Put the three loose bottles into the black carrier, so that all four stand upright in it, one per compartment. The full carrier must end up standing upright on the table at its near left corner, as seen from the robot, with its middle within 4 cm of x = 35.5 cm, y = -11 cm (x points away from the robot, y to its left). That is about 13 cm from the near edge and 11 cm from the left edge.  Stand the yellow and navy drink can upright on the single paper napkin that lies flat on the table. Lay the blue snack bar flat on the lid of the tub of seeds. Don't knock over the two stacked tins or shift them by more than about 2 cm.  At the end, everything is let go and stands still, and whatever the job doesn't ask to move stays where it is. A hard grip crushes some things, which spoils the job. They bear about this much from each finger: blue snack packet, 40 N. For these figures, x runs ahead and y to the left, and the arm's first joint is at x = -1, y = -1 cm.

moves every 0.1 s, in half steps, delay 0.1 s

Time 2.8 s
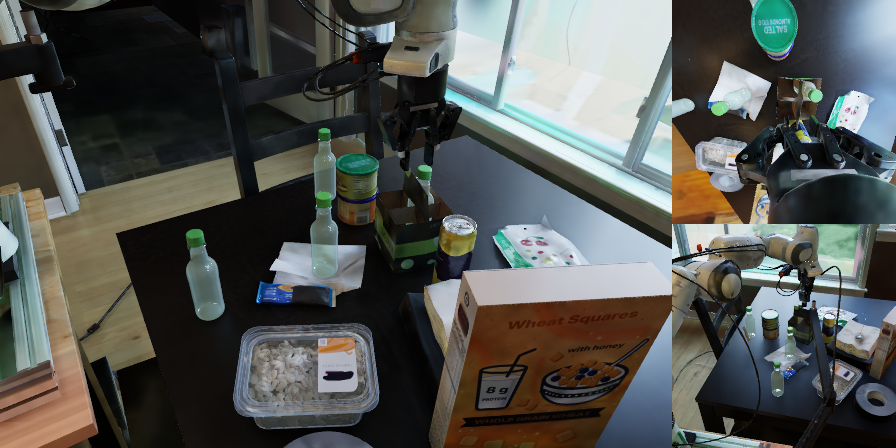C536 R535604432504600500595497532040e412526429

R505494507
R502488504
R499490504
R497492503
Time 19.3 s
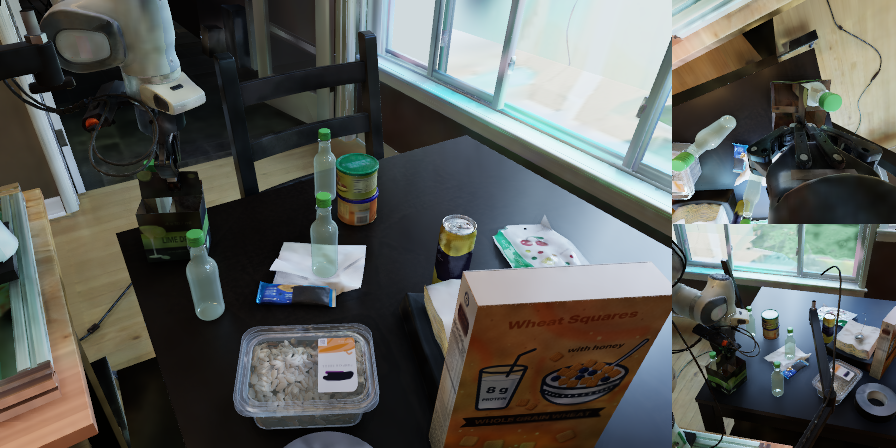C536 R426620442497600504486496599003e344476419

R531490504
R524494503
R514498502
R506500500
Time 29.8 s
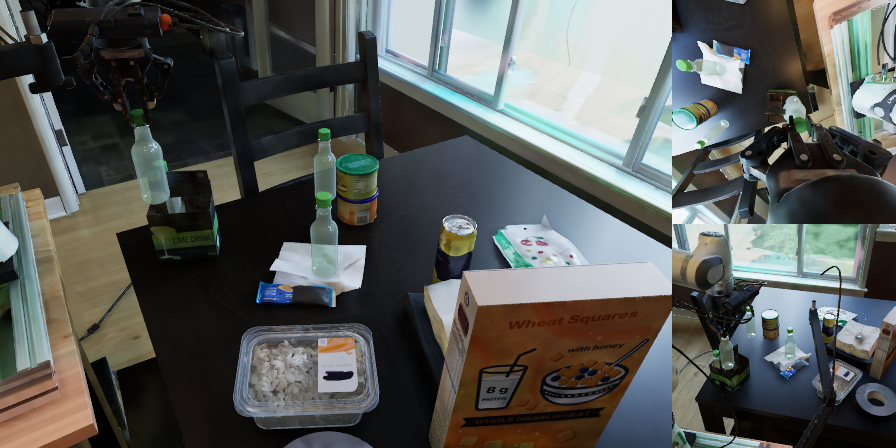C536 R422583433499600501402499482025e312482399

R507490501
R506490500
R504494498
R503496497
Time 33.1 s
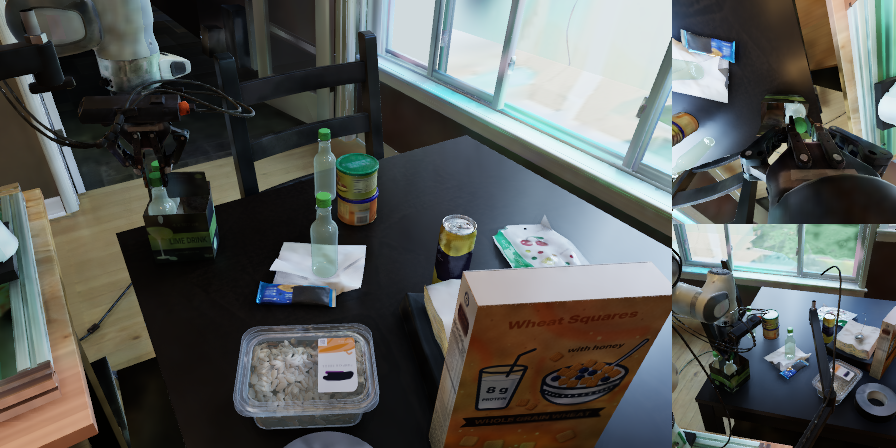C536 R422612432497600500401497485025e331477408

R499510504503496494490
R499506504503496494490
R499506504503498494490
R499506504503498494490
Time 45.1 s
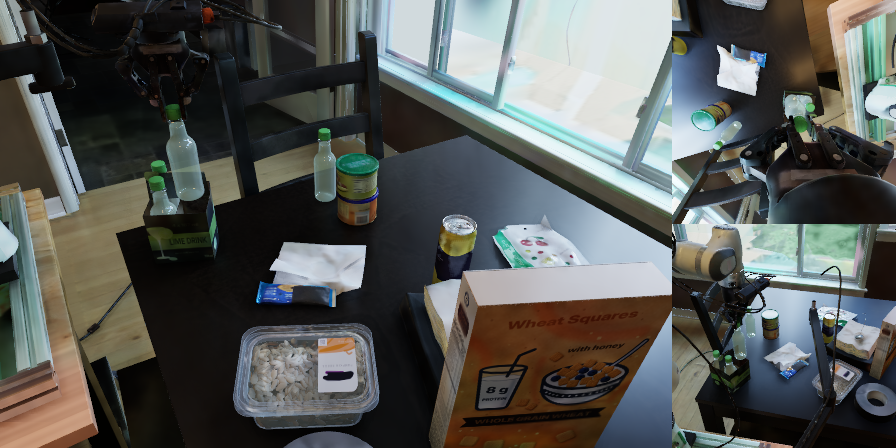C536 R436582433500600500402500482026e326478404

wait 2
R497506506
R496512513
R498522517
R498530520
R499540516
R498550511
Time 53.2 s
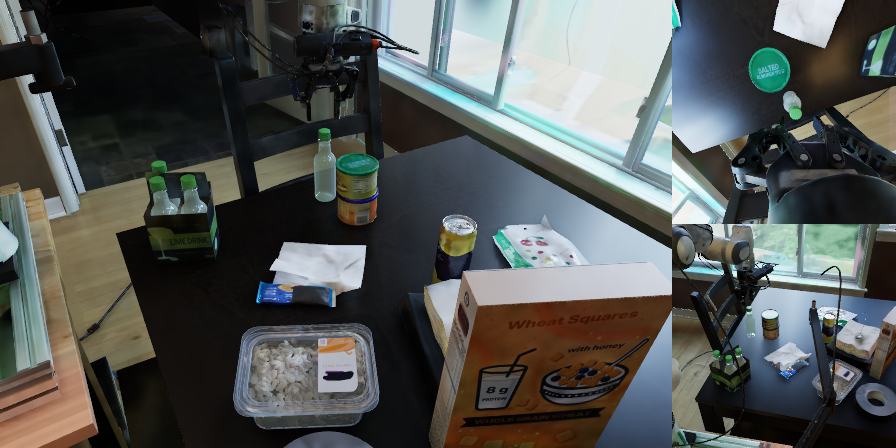C536 R493605486499600500401499484054e387499448

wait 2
R504522498
R505544494
R507562495
R513574498
R516560503
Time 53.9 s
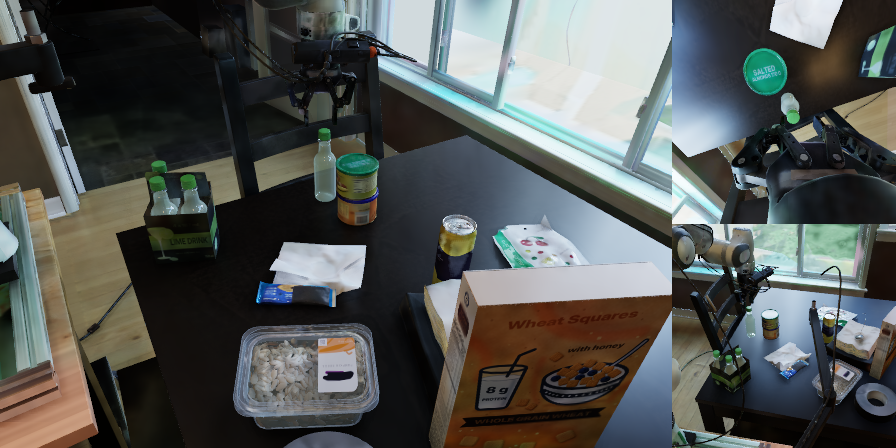C536 R492609484497600499401497484054e388499448

R516542506
R518524510504498496500
R518512510504498496500
R516508512504498496460
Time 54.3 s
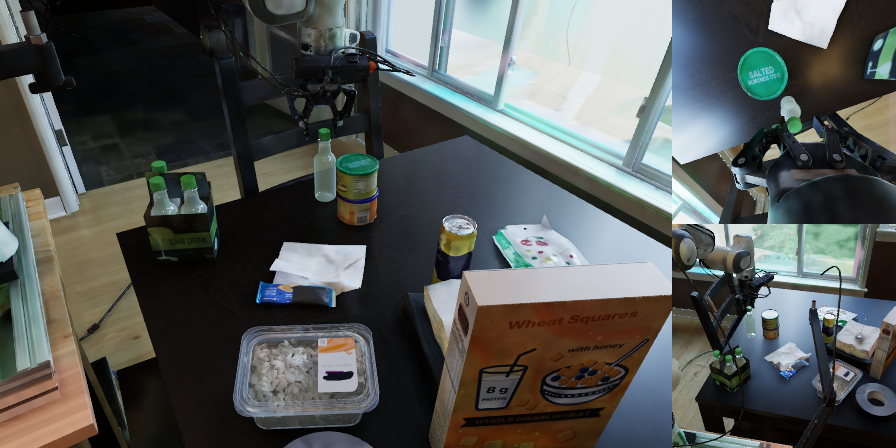C536 R492614484498600498401497485054e389501449

R515508511504498496460
R512508508503498497460
R509508505503498500460
R506506503503498500469
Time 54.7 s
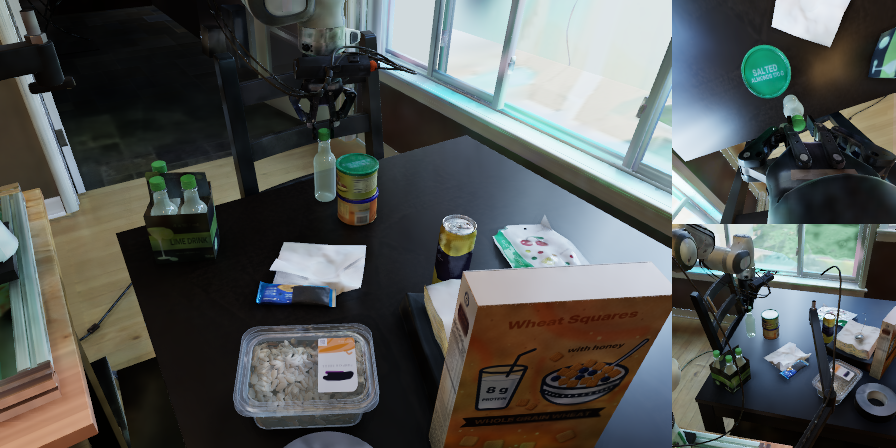C536 R494615485499600499401499484029e389501449

R504506501501500501475
R503484503500500500475
R501464501500500500475
R475434488
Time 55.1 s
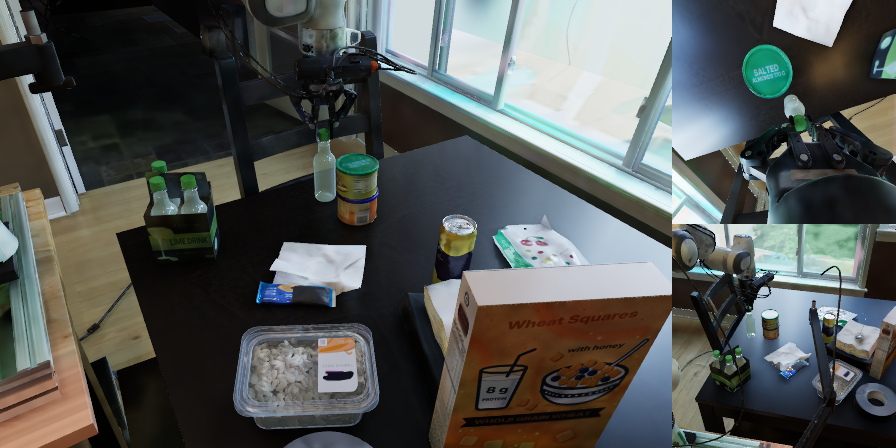C536 R494615485500600499401499484025e389501448

R448404474
R406380452
R366366430
R339362416
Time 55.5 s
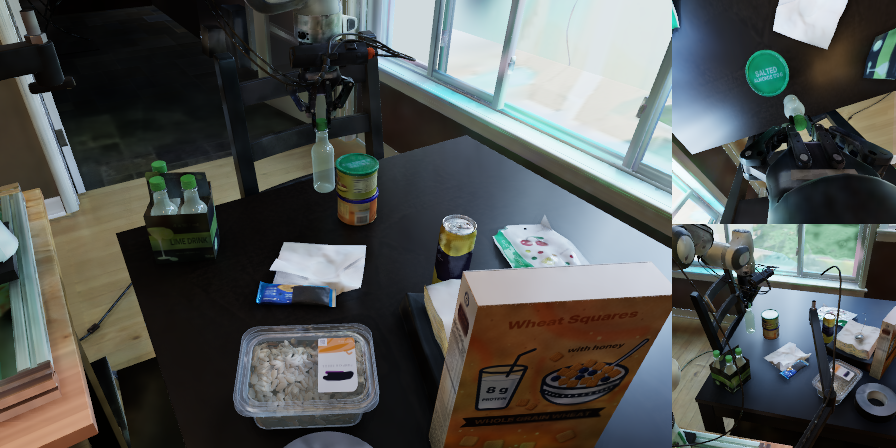C536 R491606483501600501401501483025e384496445

R323366410
R314370410
R314376410
R314388413
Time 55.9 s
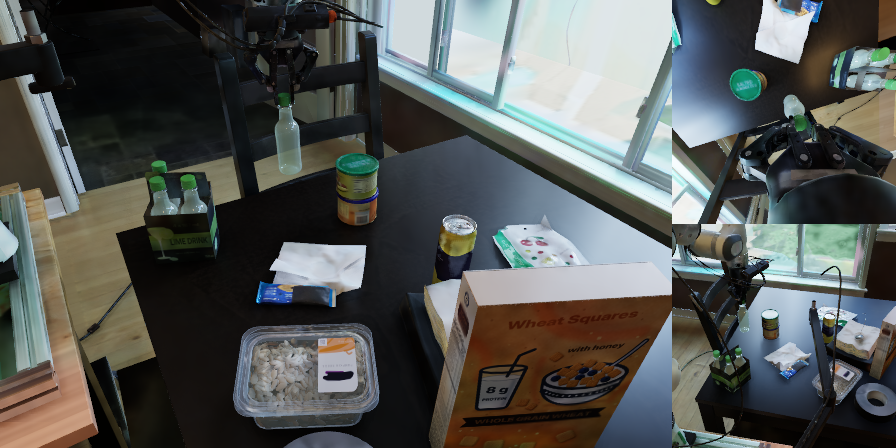C536 R470587471500600500402500482025e364482431

R316400414
R323430421
R329458426
R352494434
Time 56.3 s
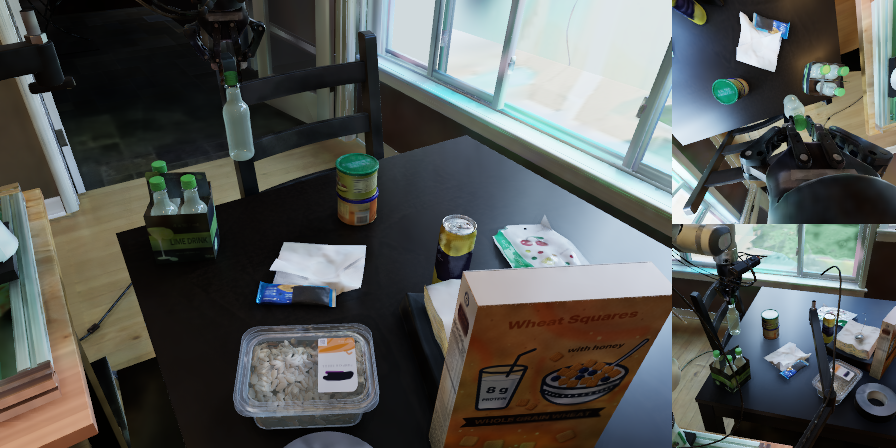C536 R451576462499600500402499482025e345476418

R372518438
R408534449
R440540459
R469526475501504496490
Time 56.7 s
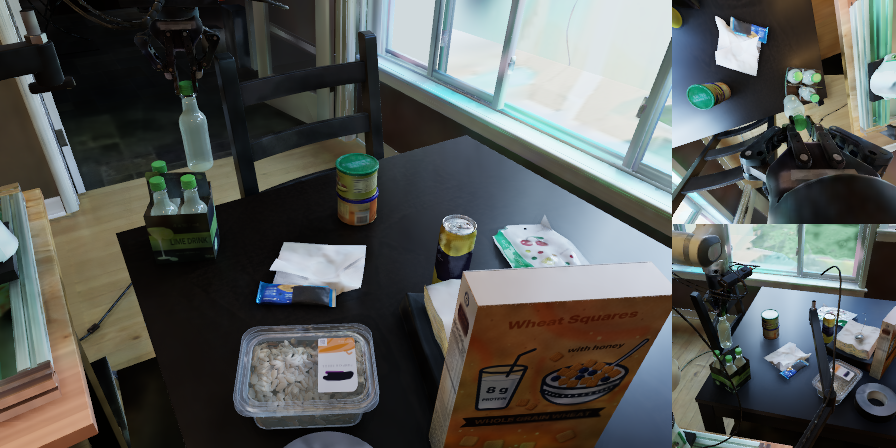C536 R434580454498600500402498482025e331476409

R484512482501504496490
R492498488501504496490
R497490489500504494490
R498486490500504494490
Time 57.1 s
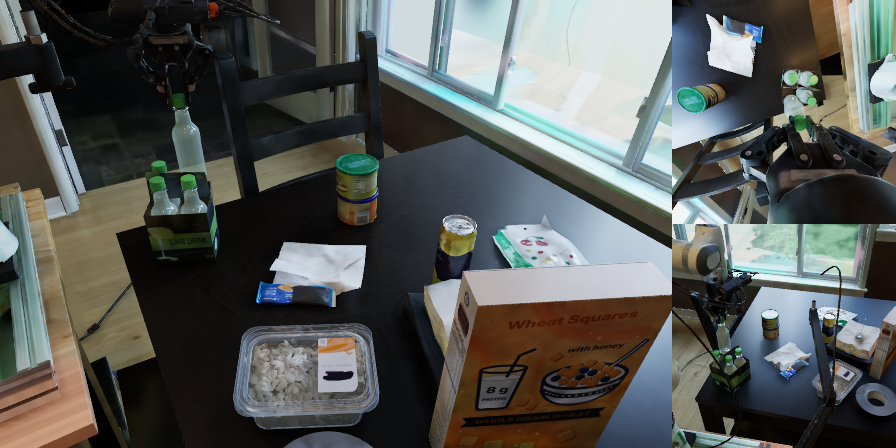C536 R432583453498600500402498482025e329477408

R497486489
R494488492
R494492495
R494496497
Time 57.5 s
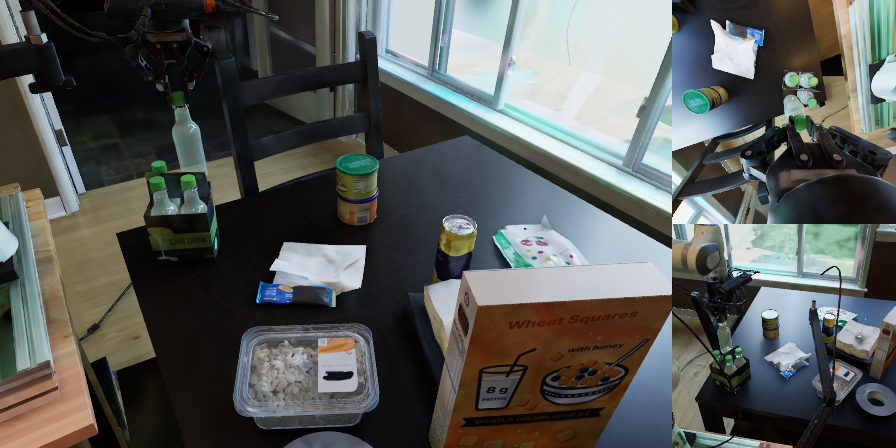C536 R432582451500600500401500483025e328477407

R496500502
R499502504
R500504506
R502502504
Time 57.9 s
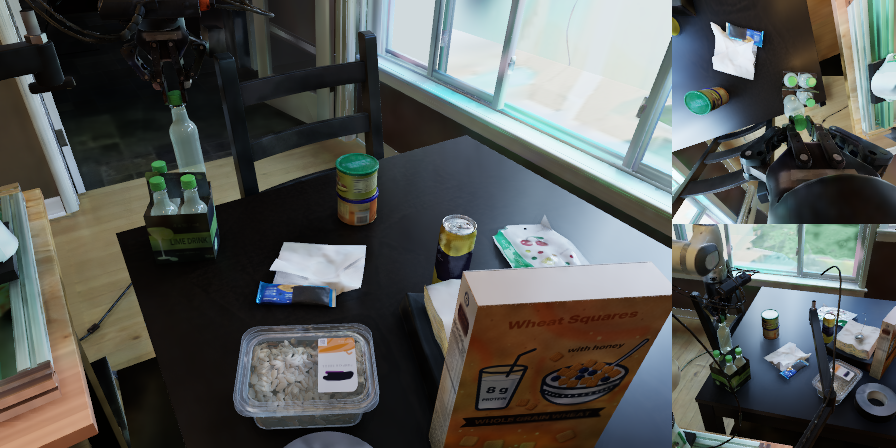C536 R431581451500600500401501484025e326477406

R503502503
R504502501
R504502501
R504502501
R504502501
R504500501
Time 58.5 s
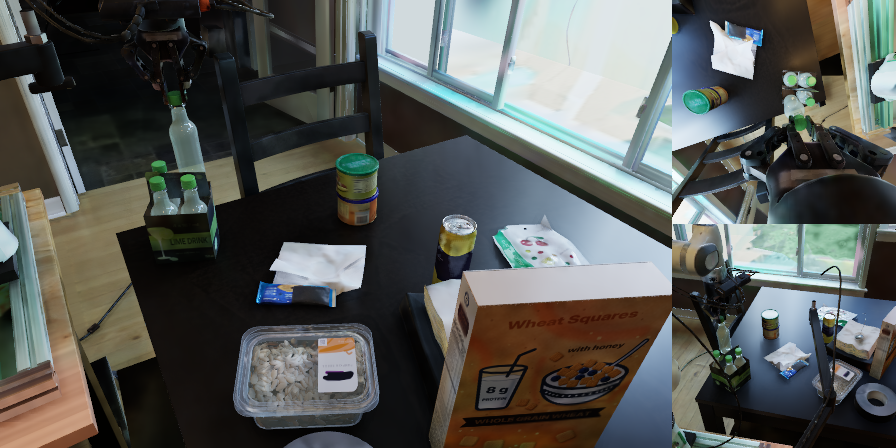C536 R431582452500600500401500484025e327477405

R506498500
R506496500
R504496501
R504496501
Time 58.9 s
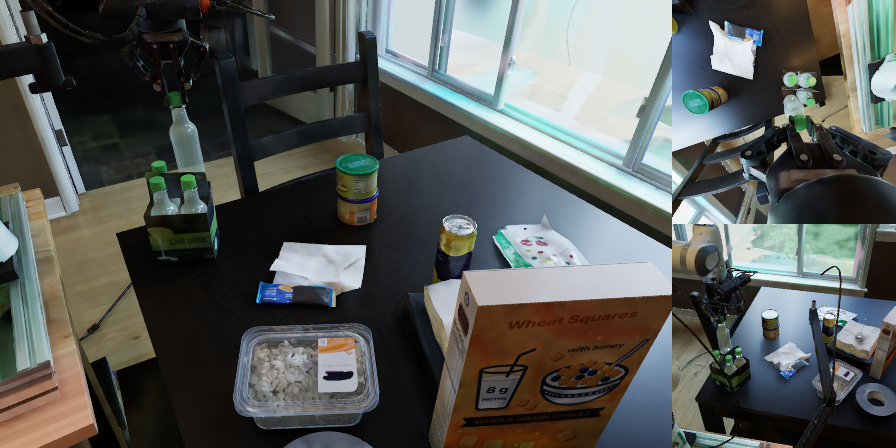C536 R431582452500600500401500484025e327477406

hold
hold
hold
hold
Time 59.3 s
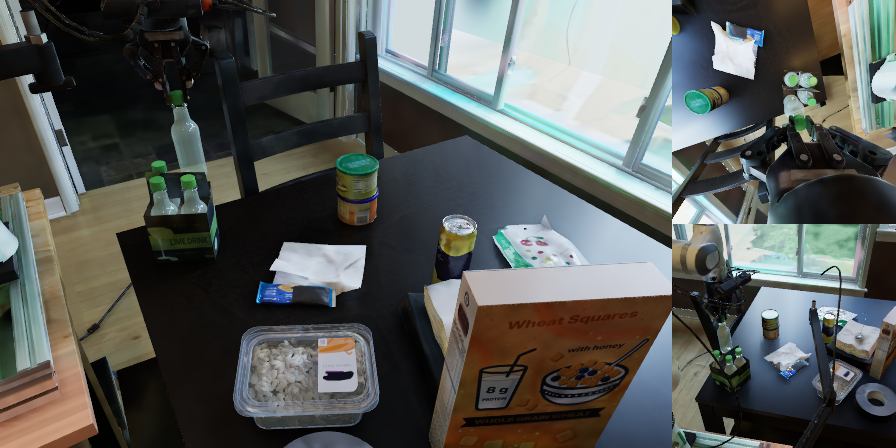C536 R432582452500600500401500484025e327477406

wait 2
R498506493
R498510485
R499520480
R499528477
R496542483
R497552489
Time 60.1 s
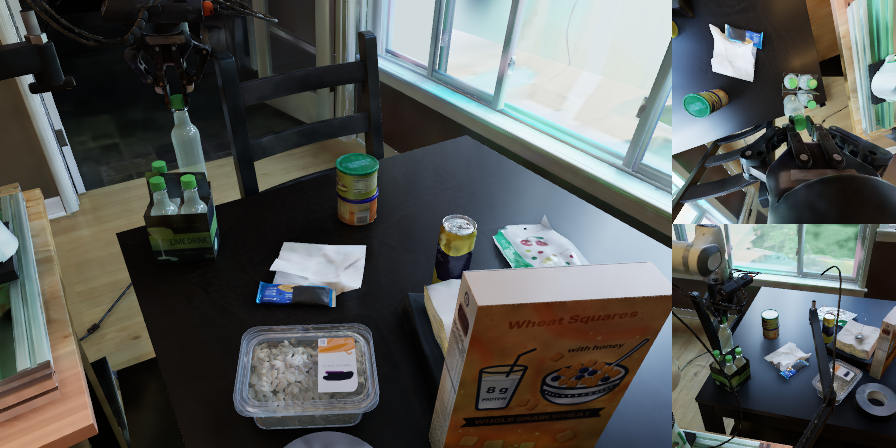C536 R433583450500600499401500485025e328477406

R495576493
R494596495
R493616496
R493628496
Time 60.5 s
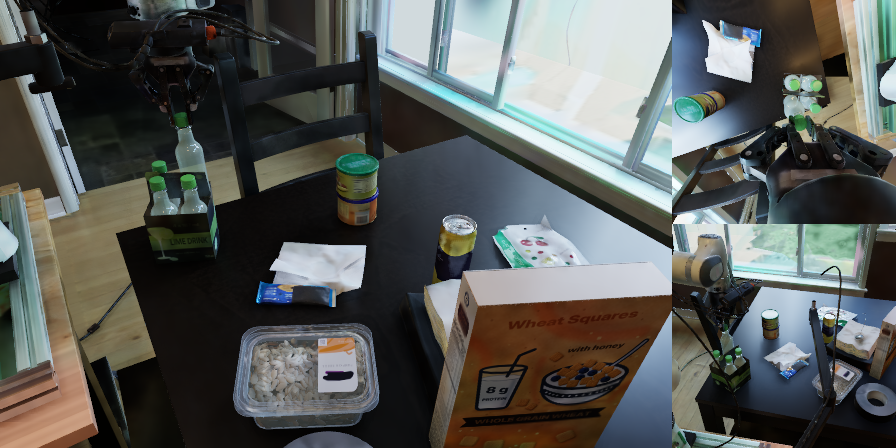C536 R433593450500600500401500485025e332476409

R493614496
R493596496
R494568497
R494548500
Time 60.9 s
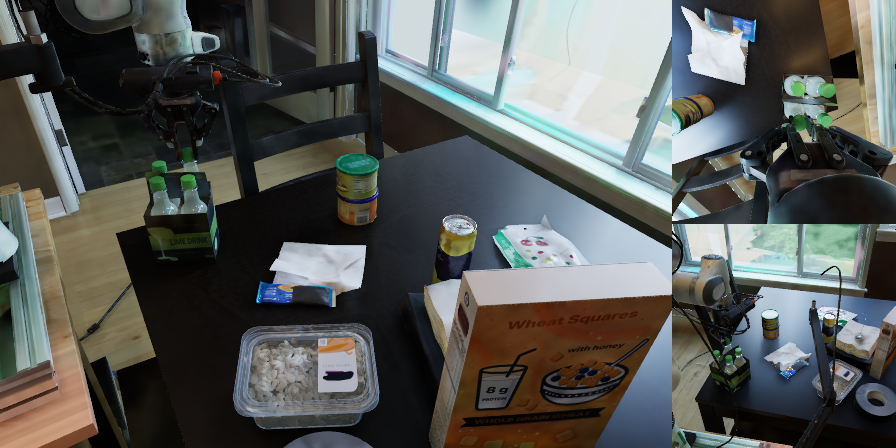C536 R433609449500600498401500485025e341476414

R493528502
R492516500
R490508499
R490504499
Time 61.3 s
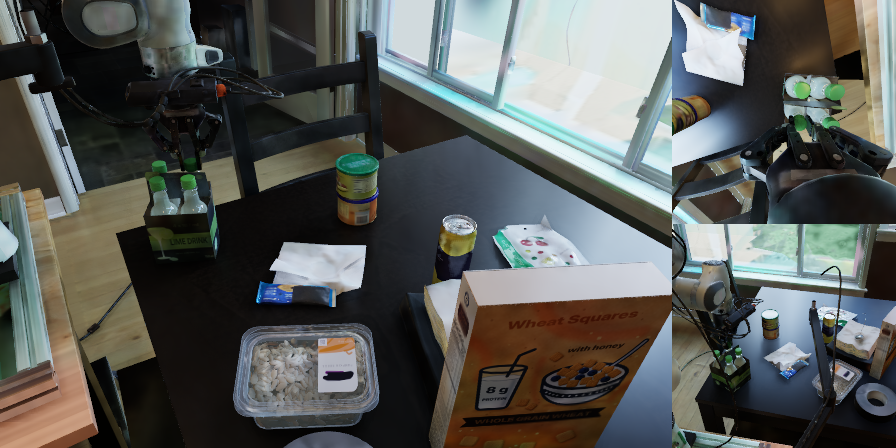C536 R433613449500600497401500484025e345476417

R489504501
R489504501
R489504501
R490502499
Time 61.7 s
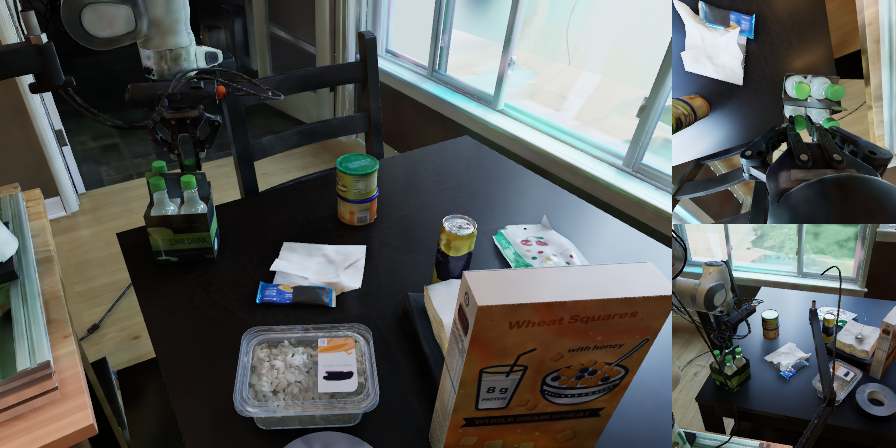C536 R433614449500600499401500484025e345476417

R493498502
R494496500
R494498500
R497498500
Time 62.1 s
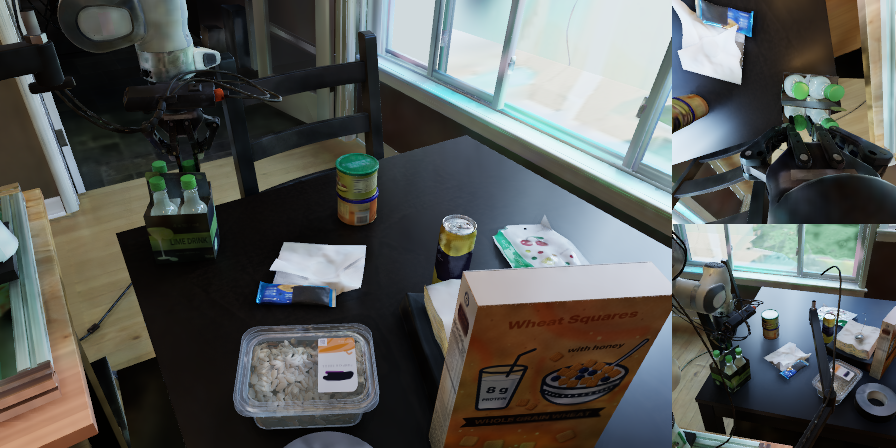C536 R432614449500600500401500484025e345476416

hold
hold
hold
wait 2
R499500499500500500514
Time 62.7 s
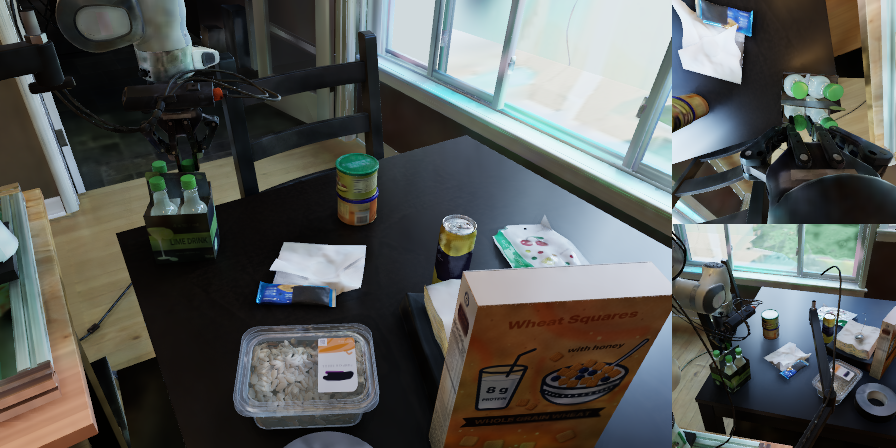C536 R432614449500600500401500484025e344476416

R499498499500500500513
R499498499500500500513
R499500499499500501505
R499482499
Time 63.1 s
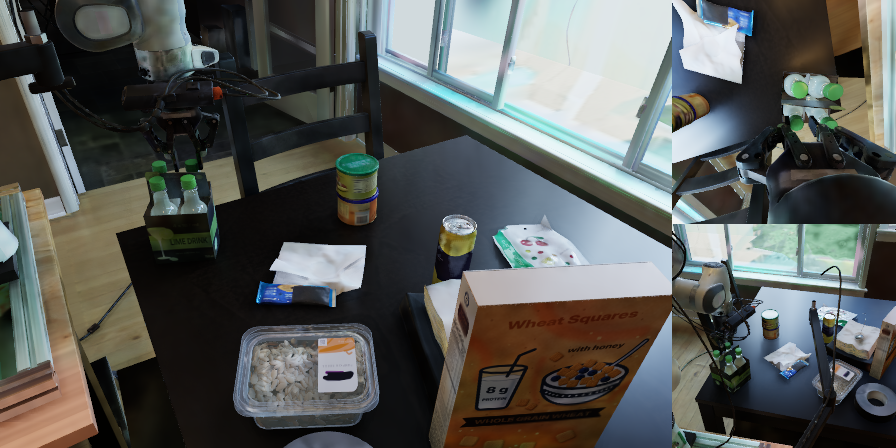C536 R432613449501600500401501484039e344476415

R499462499
R513434485499512501500
R530410473499524501500
R561426447497548500505
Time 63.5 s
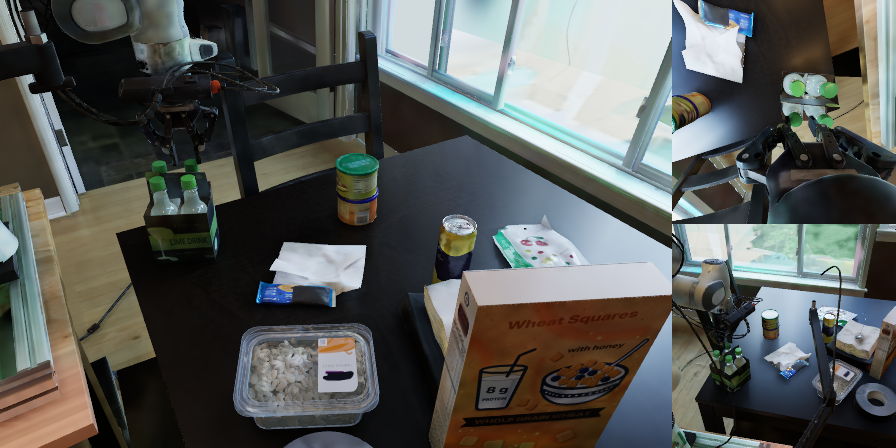C536 R432609449500600501401500485038e341476414

R583452429496566502505
R595488419494578503507
R601514416495584506500
R605536417496586507505
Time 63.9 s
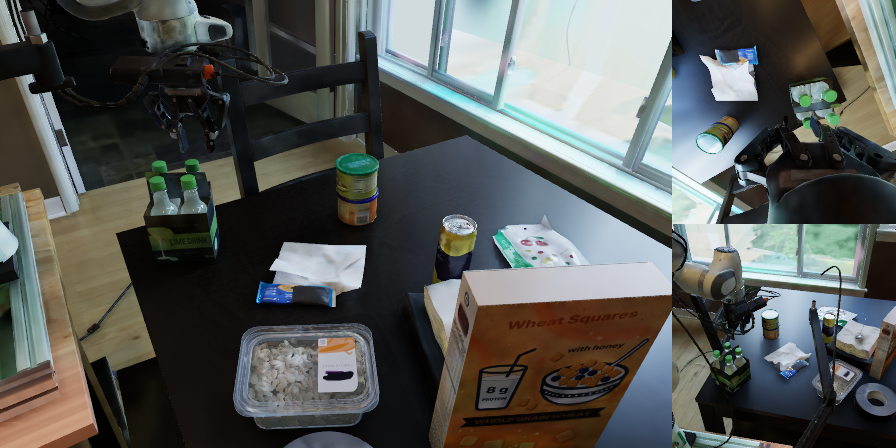C536 R442600439503600503401502516045e340476412

R609550421495586509500
R612562424495586506505
R617572425493586505500
R615582426492586503506
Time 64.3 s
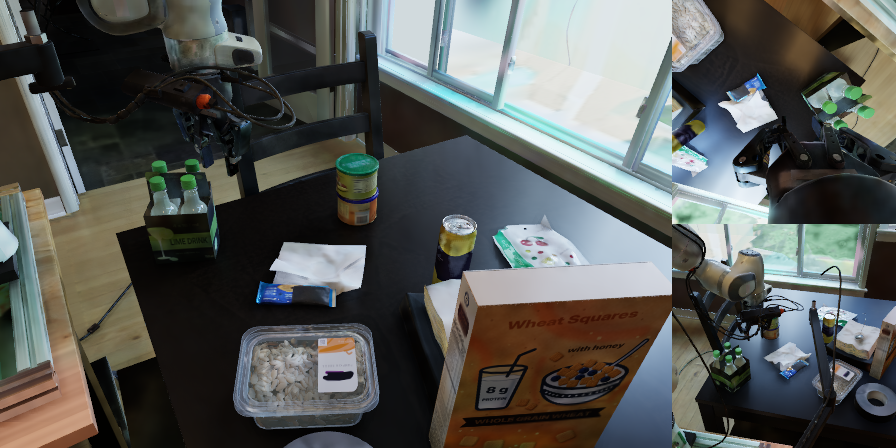C536 R454604428501600504416499555051e351477417

R614588425492586503500
R614594425493586505507
R612596424493586505500
R614596422492586503505
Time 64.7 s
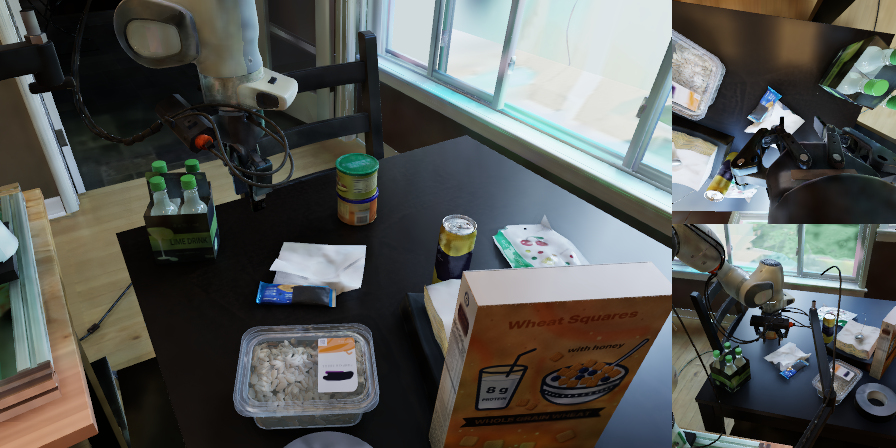C536 R466614417501600504447497585058e368482423

R614596422492586503500
R603598431492576503500
R593600439492568503500
R570596458493546502500
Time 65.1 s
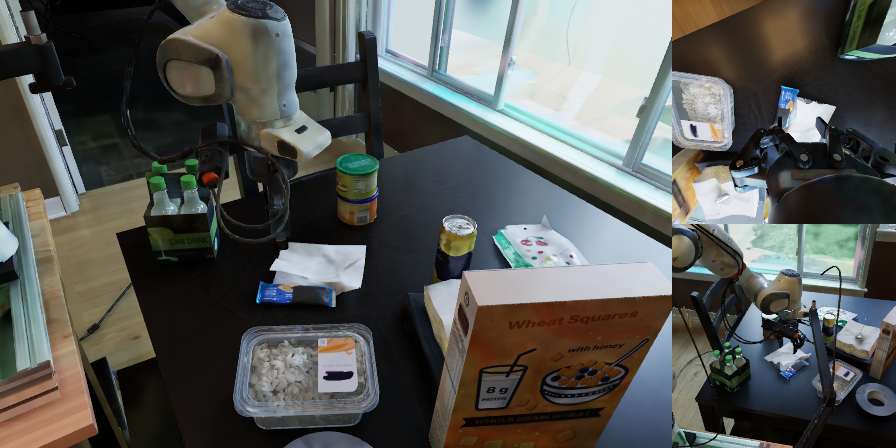C536 R478624407500600503485497599062e383490426

R550590475493528502500
R535568488493514502500
R525546499496508502500
R521528500
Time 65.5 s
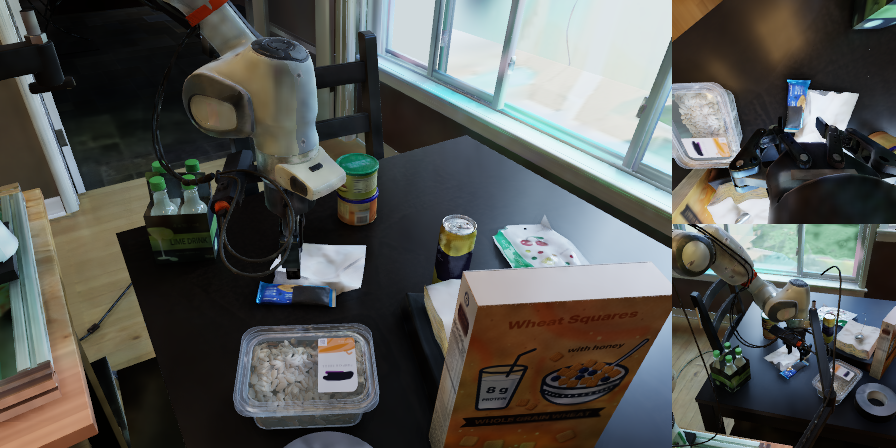C536 R484635403500600501500499600062e392497428

R518518500
R515516498
R514518499
R511518499
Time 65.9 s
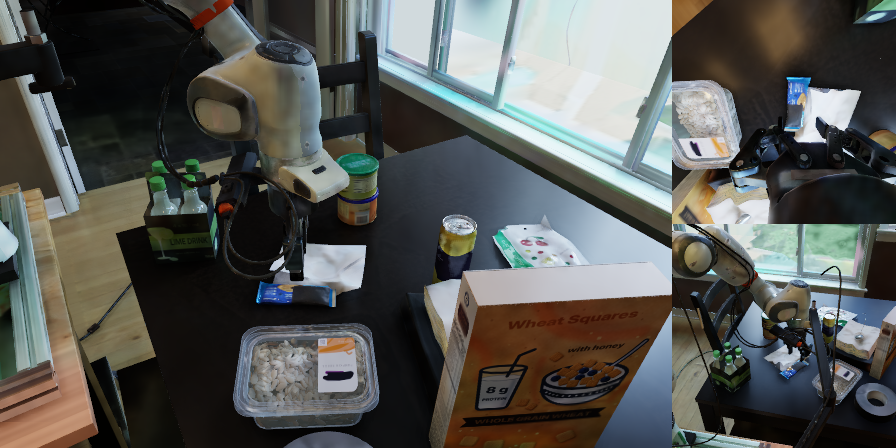C536 R485635403500600501501499600062e394498428

R508516500
R504512498
R503504497
hold
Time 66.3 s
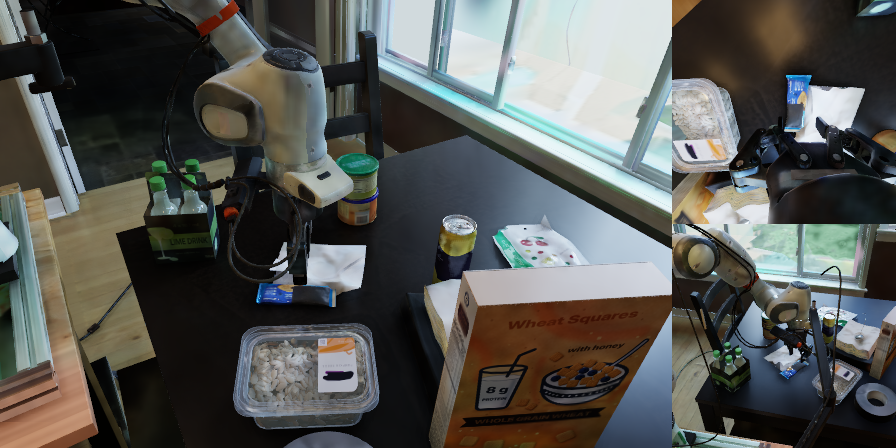C536 R486637403499600501502500600062e395500429

R500496497
R499494499
R496496499
R496496499
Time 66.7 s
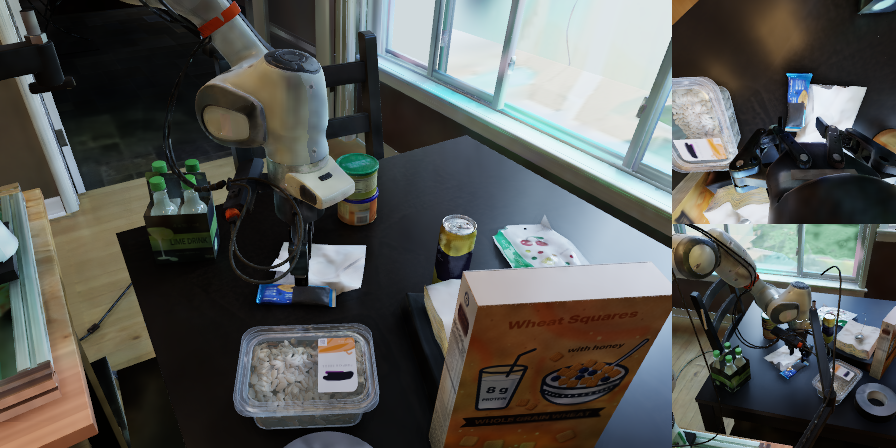C536 R486637403500600500502500600062e396501429

R494496500
R494496500
R494496500
R496496502
R496496502
R496496502
R496498502
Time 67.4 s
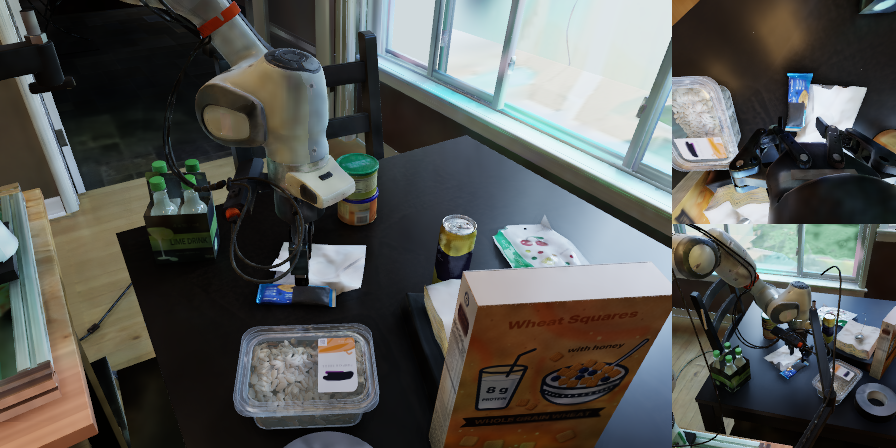C536 R487637403500600500502500600062e396501429

R494500500
R494500500
R494500500
hold
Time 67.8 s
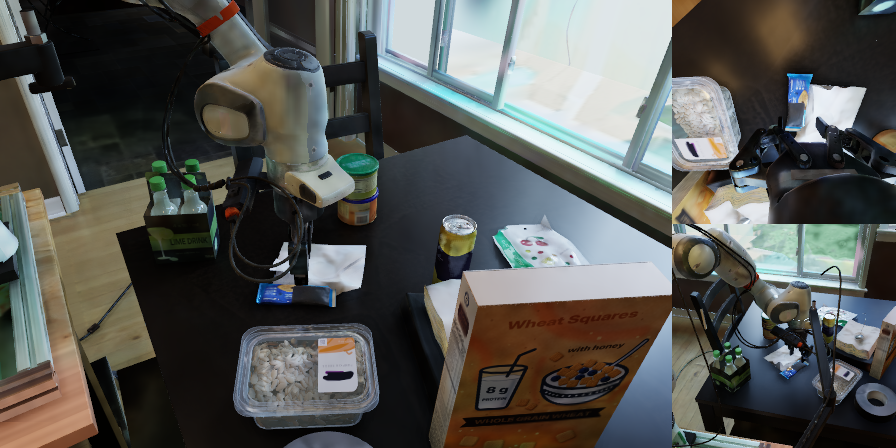C536 R486637403500600500502500600062e395500428

hold
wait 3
R500520503
R499538504500502500500
R499562504
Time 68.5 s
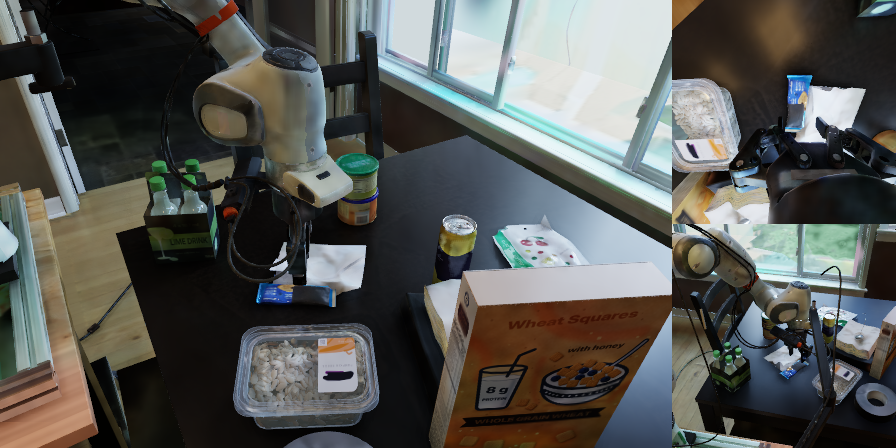C536 R485637403499600500502500600062e395500428

R502582504499504499500
R506588500
R508588500
R510564498
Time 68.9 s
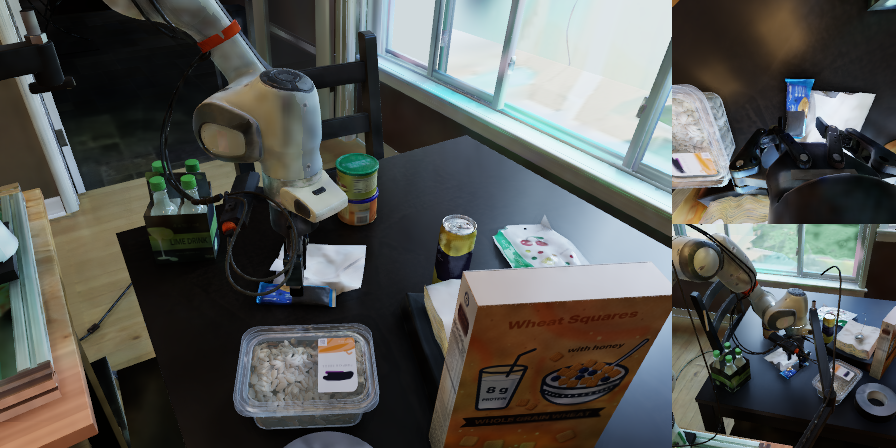C536 R484646404499600499502501600062e398503429

R515540498
R518522498
R523512499
R521510500504502498460
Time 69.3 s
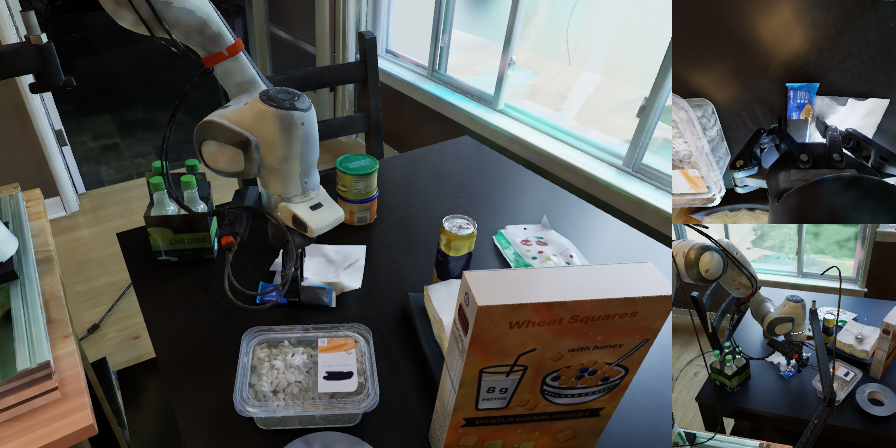C536 R483651404499600498503502600062e401506429

R520510499504502498460
R514512499503502500460
R510512498501500501460
R504510498501498501460
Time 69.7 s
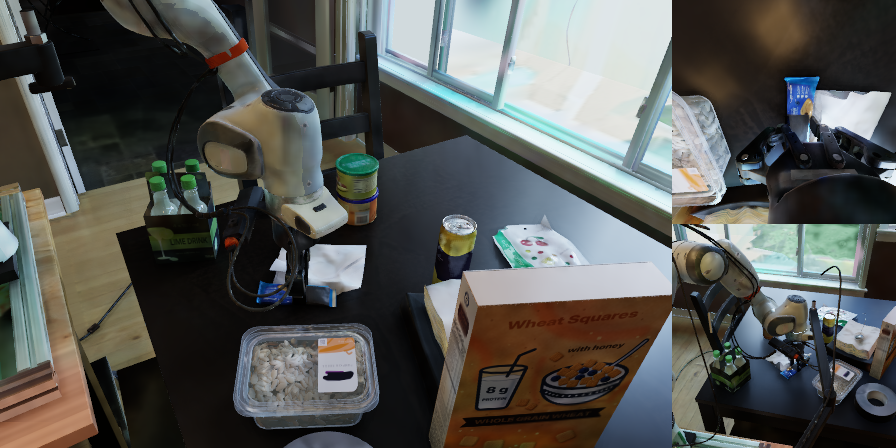C536 R486651404501600500505500600039e401507429

R500510500500498503461
R498492490500498503461
R496476480
R499440462500496503490
